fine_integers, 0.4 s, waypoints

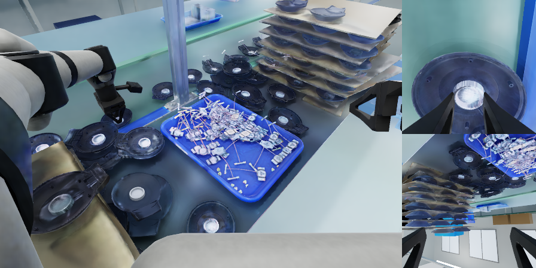R 324 -243 262, 77 4 -63, -3 100 4, 89. L 590 349 8, 0 0 -100, -79 -61 0, 29. Base. Camera 64 60 466, 70 -1 -72, 0 -100 0
32364,-24347,26185,-132,22557,551,8906,58995,34928,753,28140,-13873,-39,2948,0,0,0

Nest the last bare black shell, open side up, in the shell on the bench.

32364,-24347,26185,-132,22557,551,8904,57537,33770,9114,27799,-14536,25,1806,0,0,-2
